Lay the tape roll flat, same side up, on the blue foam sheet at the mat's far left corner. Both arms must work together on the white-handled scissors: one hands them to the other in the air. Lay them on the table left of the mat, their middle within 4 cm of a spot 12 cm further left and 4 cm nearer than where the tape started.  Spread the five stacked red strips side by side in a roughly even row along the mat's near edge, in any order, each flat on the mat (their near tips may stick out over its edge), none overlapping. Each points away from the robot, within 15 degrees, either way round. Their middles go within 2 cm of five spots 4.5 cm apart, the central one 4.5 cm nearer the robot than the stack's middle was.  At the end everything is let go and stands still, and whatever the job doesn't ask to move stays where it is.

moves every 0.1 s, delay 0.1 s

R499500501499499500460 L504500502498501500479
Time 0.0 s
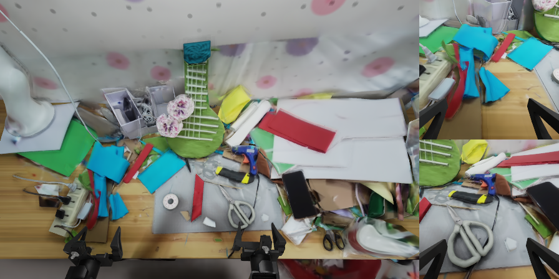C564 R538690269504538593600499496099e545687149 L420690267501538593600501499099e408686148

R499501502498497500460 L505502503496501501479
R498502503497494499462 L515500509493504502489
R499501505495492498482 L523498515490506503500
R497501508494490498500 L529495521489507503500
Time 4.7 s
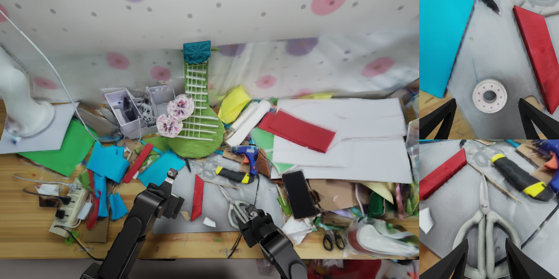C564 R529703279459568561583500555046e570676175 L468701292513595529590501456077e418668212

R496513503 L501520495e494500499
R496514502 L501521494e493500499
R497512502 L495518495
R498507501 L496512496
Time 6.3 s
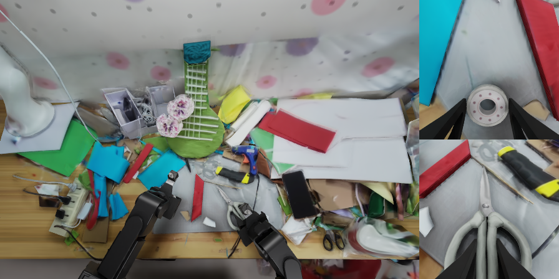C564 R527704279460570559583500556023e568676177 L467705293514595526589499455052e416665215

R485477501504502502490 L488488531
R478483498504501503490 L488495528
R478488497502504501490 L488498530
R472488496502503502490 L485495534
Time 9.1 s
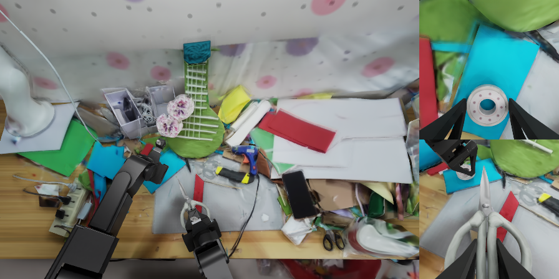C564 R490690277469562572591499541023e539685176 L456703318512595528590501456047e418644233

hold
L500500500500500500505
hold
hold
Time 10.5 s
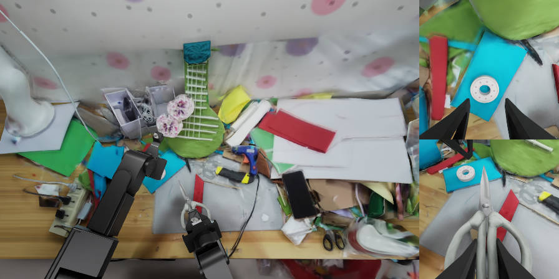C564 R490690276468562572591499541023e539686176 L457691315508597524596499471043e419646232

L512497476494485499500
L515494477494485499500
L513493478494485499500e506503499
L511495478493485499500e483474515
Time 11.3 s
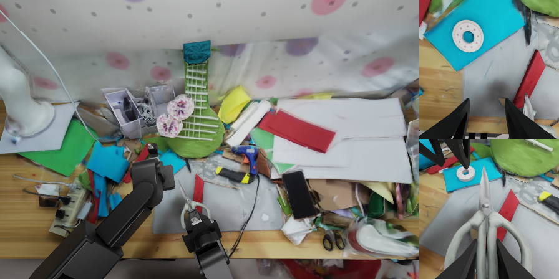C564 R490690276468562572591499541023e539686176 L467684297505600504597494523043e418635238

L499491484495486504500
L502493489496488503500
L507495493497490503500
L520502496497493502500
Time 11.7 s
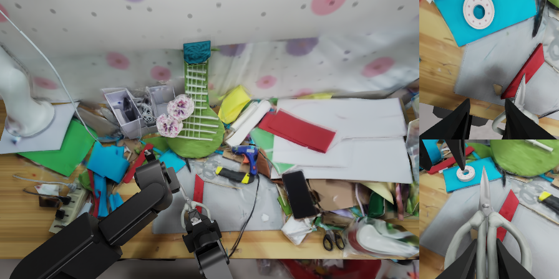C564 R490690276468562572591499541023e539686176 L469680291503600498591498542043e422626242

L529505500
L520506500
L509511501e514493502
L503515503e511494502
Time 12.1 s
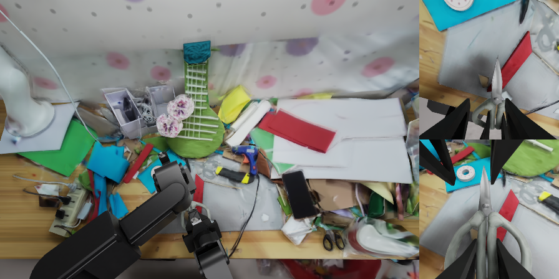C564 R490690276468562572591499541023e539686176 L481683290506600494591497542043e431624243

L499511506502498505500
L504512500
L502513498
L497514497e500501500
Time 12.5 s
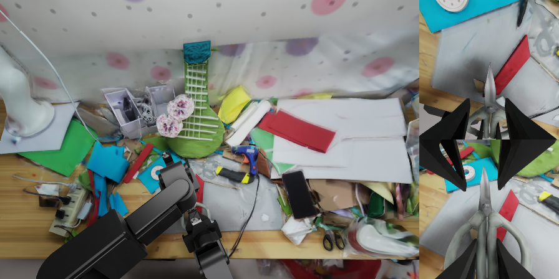C564 R490690276468562572591499541023e539686176 L482685292502600498590499543043e434623243

L496517495e499501500
L493513499
L494512499
L495513497
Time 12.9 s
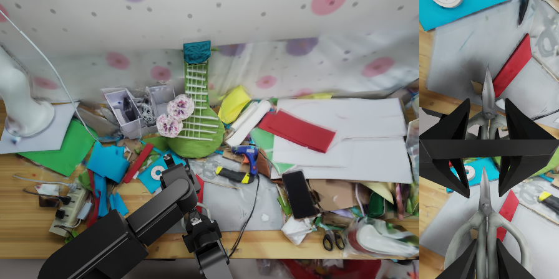C564 R490690276468562572591499541023e539686176 L481688292502600498590499544043e435623243

L497511496
L499511495498500500464
L498511494498500500464
L498511494498500501478
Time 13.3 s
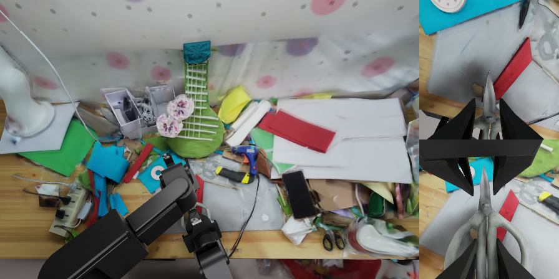C564 R489690276468562572591500541023e539686176 L482688293502600499590499543018e435623243

L497511493498500501490
L497511494498499501490
L498510494498499500490
L498508495
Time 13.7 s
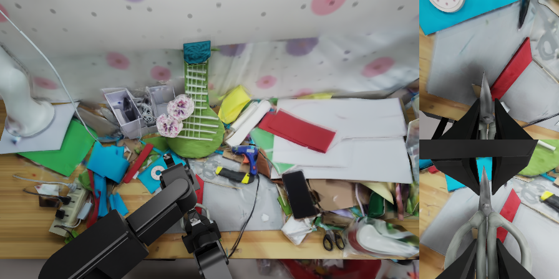C564 R489691276468562571591500541023e539686175 L481689292502600499590499543017e435624243

L498506496
R501498501 L498505497
R501498501 L498505497
R501498501 L498505497
R501498501 L498505497
R501498501 L498505497
R501498501 L498505497
R501498501501500500519 L498505497
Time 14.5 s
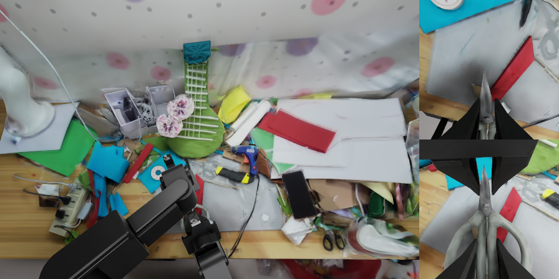C564 R489691275468563571591500541023e539686175 L481689292502600498590499543017e435625242

R501498501501500500519 L498505497
R501499501500500500515 L498504498
L498498502
L498495504
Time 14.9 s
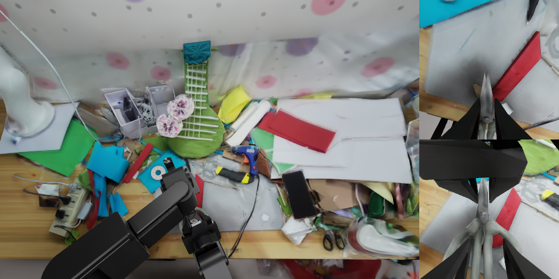C564 R489691276468562572591500541040e539686175 L481692290502600496590500544017e435626242

R501498501 L499496503
L500497502
R502495498 L499497503
R503491495 L499497503
R505485489 L500497502
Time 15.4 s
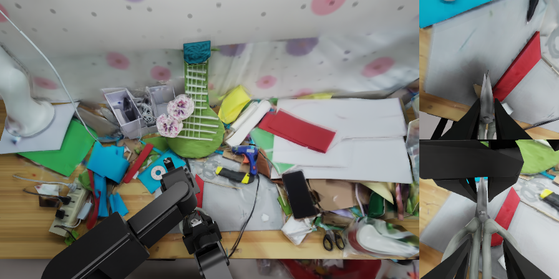C564 R490689275469562572591499541040e540686175 L481692290502600496590500544017e435626242

R507482483499501500500 L500497502
R507482485495501498500 L495498501
R506488487492500497500 L490498500
R504494498489500496500e504494520 L476500499500501500490e475495502
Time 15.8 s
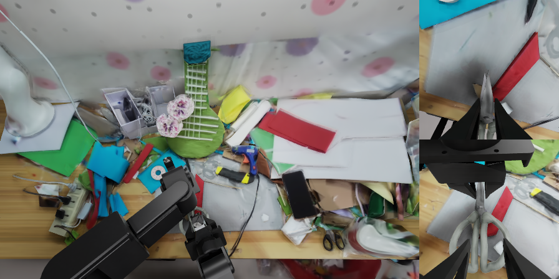C564 R493684269472569566592499540040e541685177 L481691290502600497590499544017e432625242

R504495507486501495500e503491532 L466501498500502501490e465495502
R502494514488500494500 L457500502501505503490
R497500511487499495500 L461501498500508500490
R495507504488499496500 L470502498500507500490
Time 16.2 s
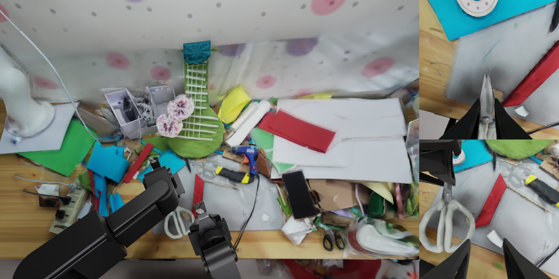C564 R498682272480583552593499537040e544680188 L467691290502600495592500538017e420624242

R494505506489499496500 L470504496499509500490
R494504506487499495500e568443568 L468506496498513500490
R508502511491498488500 L467505496498511501490
R514502513491499487500 L463506498498509501490e472489496
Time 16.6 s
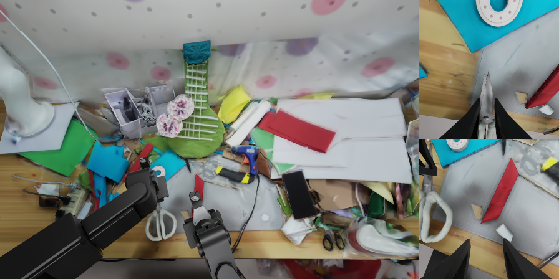C564 R498681276484591539593501536040e556666206 L455693289502600492597500524017e408622241

R497507504485499493500 L466507498498512500490e473488496
R501511503490497490500e510455536 L470504500500509502490
R511502512491500491500 L474511499500505502490
R507507507484501492500 L480518498499507500490
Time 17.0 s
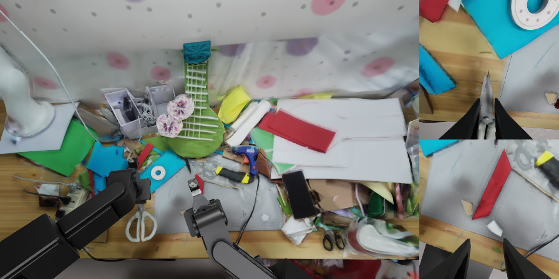C564 R497682276488597521593504537040e564645223 L445695289502599490599499511017e401620239

R506508513485503490500e489450535 L484524496499504501490
R508505520489505490500 L483529496
R502511521492510493514 L488528493498499501490e502508498
R493518518493513496514 L493521493e503505500
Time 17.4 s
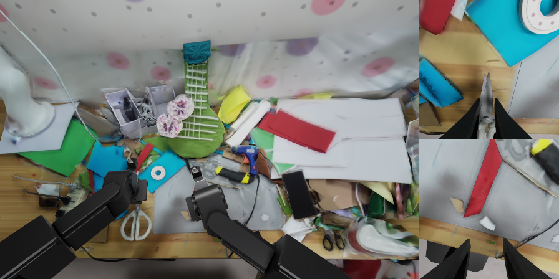C564 R499683283498600505596500528046e560631233 L442702289503600491600498507017e399621239

R489521519495515498508e467490515 L493511497
R490520522497518499500e467487515 L496507498
R499509519501511496500 L497505498
R497510514500509498500 L498505498
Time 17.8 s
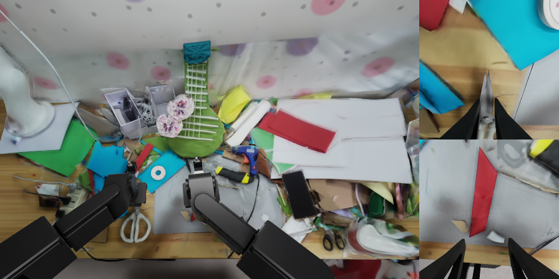C564 R495689290499600501600501509053e549629238 L441704288501599489600499507017e400622239

R494515511499509499500 L498505498
R492516511498510499500e475494507 L498505498
R493511504498506500500e484491506 L499504498
R502506507501502496500 L499504498
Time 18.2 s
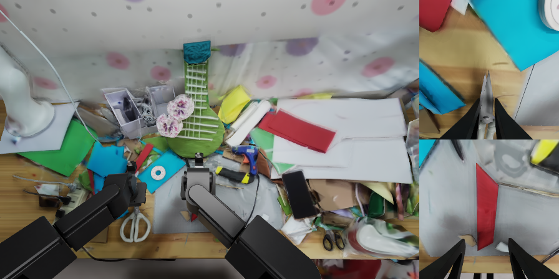C564 R493694293498600499600502498053e543628239 L440704288501599490600500507017e400622239

R501507506501503498500 L500504497e503497502
R499511503500503499500 L500503498e503496502
R495511501499502500500
R495511500e489496503 L501496503
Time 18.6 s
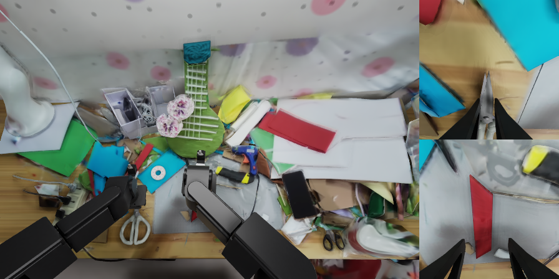C564 R494695296500600502600500494053e541627240 L440706287500599489600501507017e400622239

R496511499e490496503 L501496503
R502510500500500496500 L501497502
R500504502 L501497503
R498503501 L501498501
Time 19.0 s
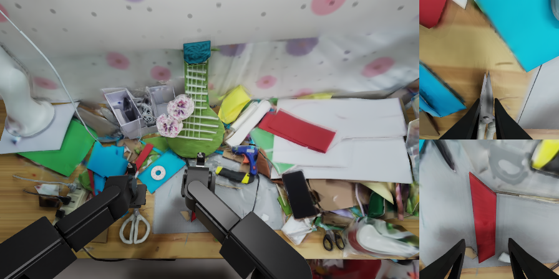C564 R493699295499600499600501492053e539627240 L440705288501599489600500507017e400622239

R498502500
R498502500
R498502500
R498502500
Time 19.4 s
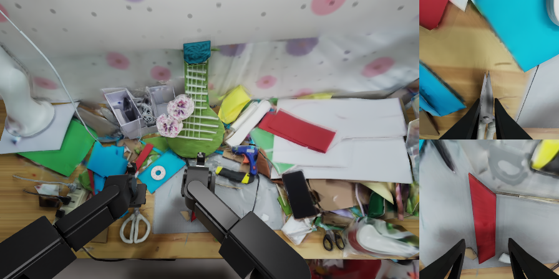C564 R493699295499600499600501492053e538627241 L440705288501599489600500507017e400621239

R498501500
hold
hold
hold
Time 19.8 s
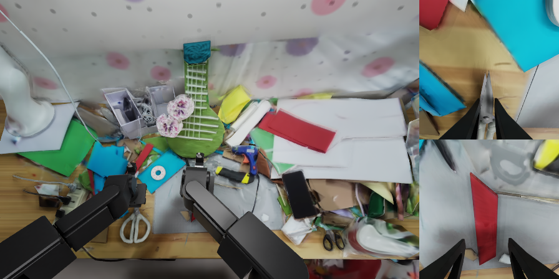C564 R493700295500600499600500492053e537627241 L440705288501599489600500507017e400621239

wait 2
R500503500 L500502500
R500507499 L500504500
R499514498500499500500 L500509500
R499519496 L499512499
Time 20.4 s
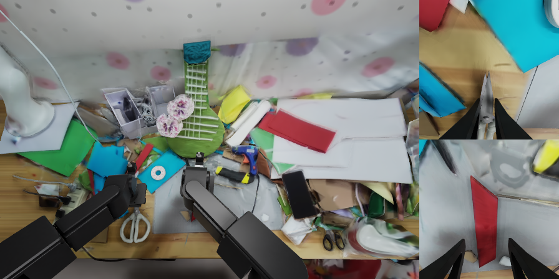C564 R493700297500600502600500494053e537627241 L440705289501600491600500507017e400621239

R500517494 L501512497
R501520491 L504511494
R500521491497500501500 L505512493
R499520491497500501500 L504513493
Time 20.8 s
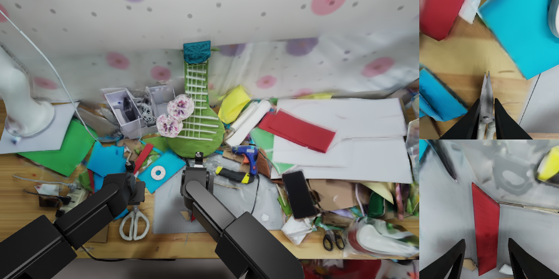C564 R493704298500600502600500495053e535628240 L439706290501600492600500507017e401621239

R500518492 L504512493
R500516492 L504510493498500500530
R500516492 L503510493498500500530
R499516491 L504509493498500500523
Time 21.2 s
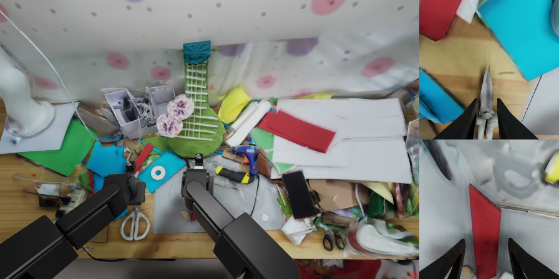C564 R493706298501600502600500495053e534629240 L439707290501600491600500507041e401622239

R499515491 L503508494498500500505
R499513491 L501504497
R499511492 L500501500
R499510492
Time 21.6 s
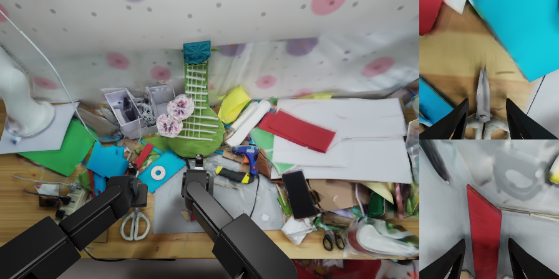C564 R493708298501600502600499495053e533630240 L440709288501599490600500507045e402623239

R498509491
R498509491
R498509491
R499508493
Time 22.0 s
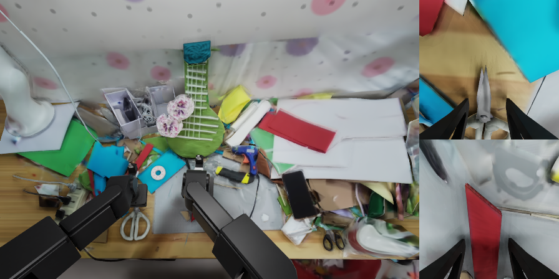C564 R493709296501600501600499494053e533630240 L440709288501599490600500507045e402623239

R499503497
R500503497
R500503497
R500503497
R499503497
R499503497
R500503497499499500472 L499497500
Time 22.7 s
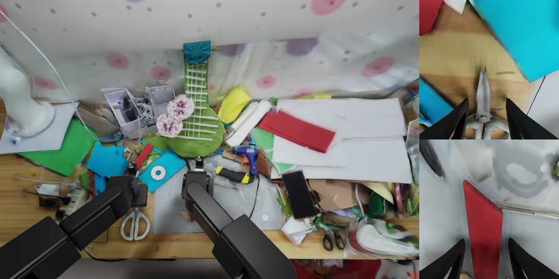C564 R493709296500600501600500494053e533631239 L440709288501599490600500508045e402623239

R500503498499499500472 L498493501
R499496497500499500483 L497483502
R499492498500500499494 L495473504502501500500
R503485496500499499494 L491466505506503500500
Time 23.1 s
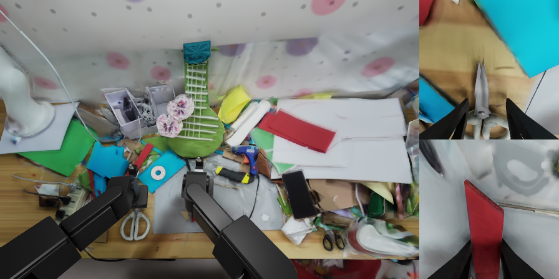C564 R492709294500600499600500495032e535631239 L441707286501599487600500506045e400622238

R512479498501500499494 L482463506510504500500
R525480496502500498504 L480470500513506499525
R533484492503500497500 L481476496515508499525
R522488496503499497500 L489483495509506499514
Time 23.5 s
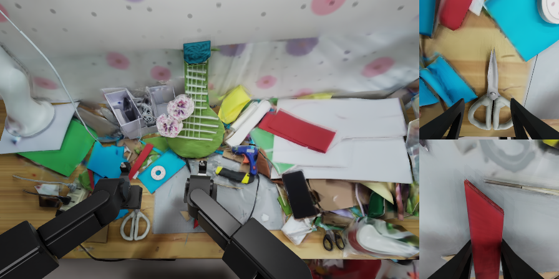C564 R499705290501600498600499492032e543631238 L435698287500600503600500499068e390617236

R521491494502498497500 L491484495509506498500
R521494491501499497500 L490484498513506498500
R525495490 L486485494511505498500
R528499493501500497500e522491497 L484487493510505499500
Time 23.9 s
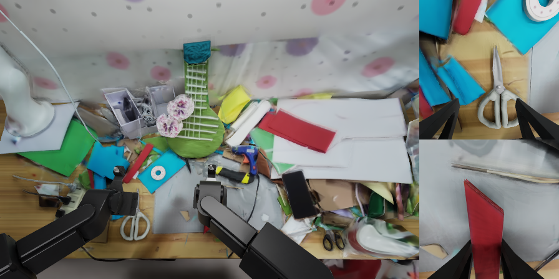C564 R507704286503600499600497492032e553630236 L432693286503599517600499491069e380616231

R520499493501499497500e516490498 L488490492510507499500
R515496496501499497500 L489491491509506499500
R510493501 L489493493506503499500
R509493504 L491493494505503499500
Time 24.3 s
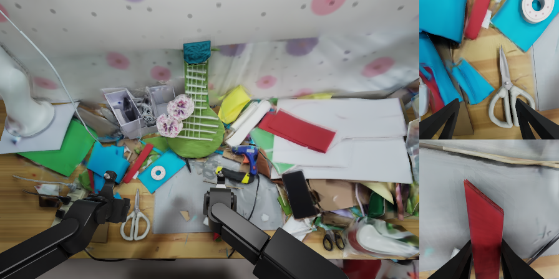C564 R512706281505600498600495493032e558630234 L429691284506596528599499483069e373615226

R507494505 L490493496506503499500
R506495505 L488493495506503499500e483502485
R507496505 L488494495506502500500
R507496505 L492495494504501499500
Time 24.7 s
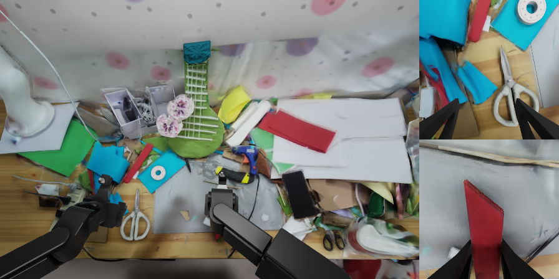C564 R513706281505600498600495493032e559630234 L427689282508593536598500478069e368615222

R506496505e501490504 L493493496504502500500
R505496505e500490504 L491493497505502500500
R506493506 L491495497503501500500
R504490510503501499500 L492498497
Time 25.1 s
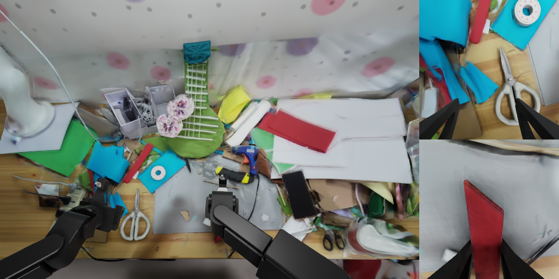C564 R514707280506600497600494493032e559629234 L426688282510591539597500476069e366615221

R502492507 L495497499
R500496503 L495497499
L495497499
L495497499
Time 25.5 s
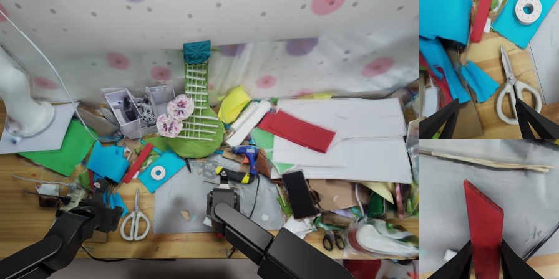C564 R515705282507600499599493492032e560628235 L426688281510591539597500475069e366615220

L495498500
L496498501
L499498500
L499499500
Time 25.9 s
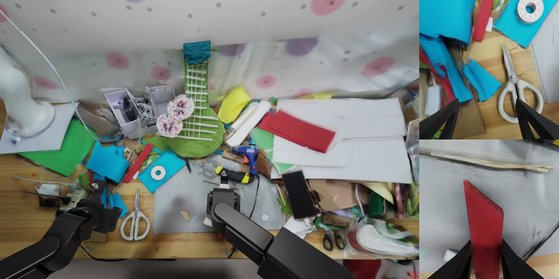C564 R515705282507600499599493492032e560628235 L425687281510591540597500476069e365615219

hold
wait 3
R500507501
R500514503
R501516500
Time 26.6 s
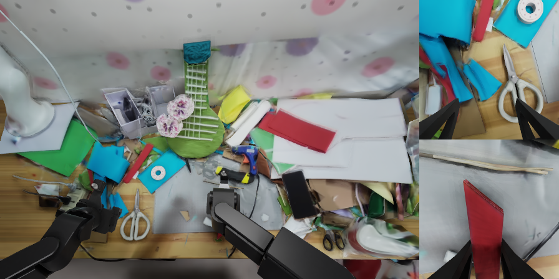C564 R515706284507600501600493493032e559628235 L425687281510591540597500476069e365615219

R499513498
R495511495498500500514
R495511493498500500510
R496510493498500500506
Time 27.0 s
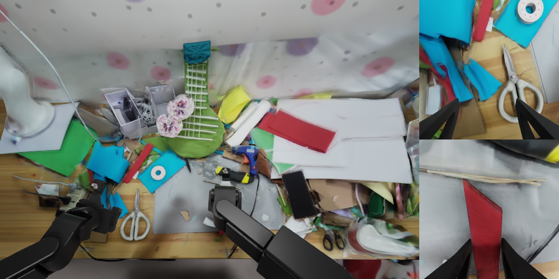C564 R516706285508600502599493492042e559628235 L425687281510591540597500476069e365615219

R497510493
R497510493
R497510493
R497510494
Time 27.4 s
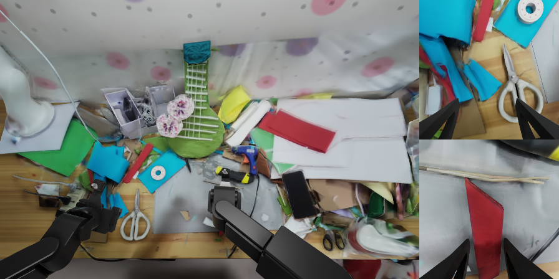C564 R515708284508600501599493492042e558628235 L425687281510591540597500476069e365615219

R498506497
R499503500500500501484
R500502500500500501484
R501502499499500500491
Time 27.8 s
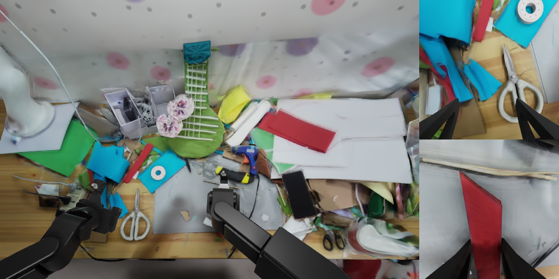C564 R515709283507600501599493493032e558629235 L425687281510591540597500476069e365615219

R502503498499500500493
R501502499500501500493
R501502499500501500494
R501496499
R501490499
R498488500
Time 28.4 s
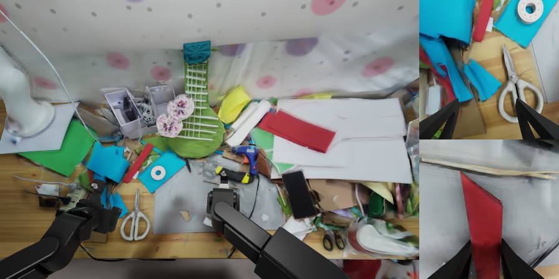C564 R514709282507600499599493492032e558629235 L425687281510591540597500476069e365615219

R495488503
R487488505
R476486508
R465486510
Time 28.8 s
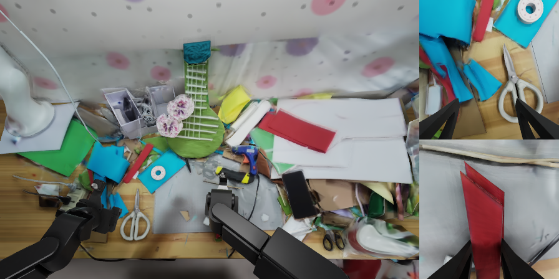C564 R511708281507600498599493491032e555629236 L425687281510591540597500476069e365615219

R466489510
R476492509
R491494508
R493494509
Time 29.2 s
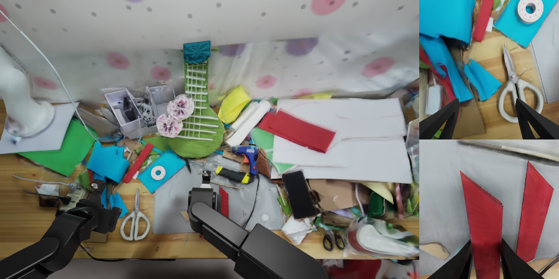C564 R499707282506600498600494493032e546630238 L425687281510591540597500476069e365615219

R492494509
R487494508
R488493507
R493493508
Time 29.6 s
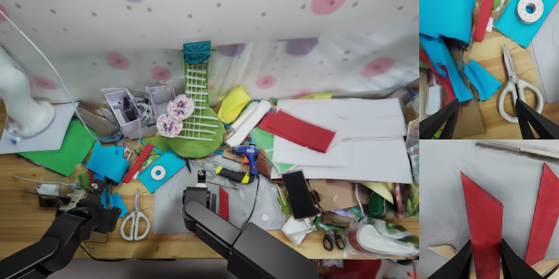C564 R495707283506600498600494493032e542630239 L425687281510591540597500476069e365615219

R496494508
R495494508
R492495507
R494495507
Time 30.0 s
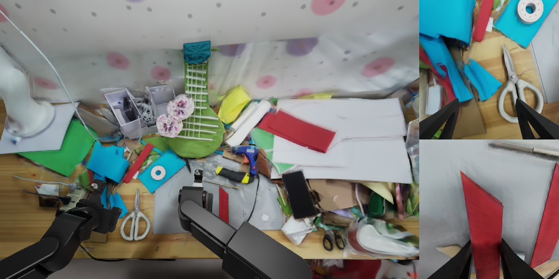C564 R493707283506600498599493492032e540630239 L425687281510591540597500476069e365615219

R497495507
R501494507
R501494506
R501494505
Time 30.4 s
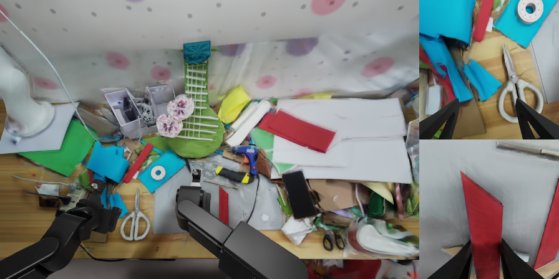C564 R492708284507600498599493492032e538630239 L425687281510591540597500476069e365615219

R500494505
R500494505
R500495504
R500498502
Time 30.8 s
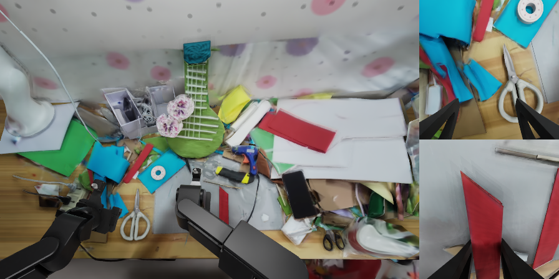C564 R492706285507600499599493492032e538629240 L425687281510591540597500476069e365615219

R500500500500500500504
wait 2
R500505497500500496490
R500510494499500493490
R497510495499499495504
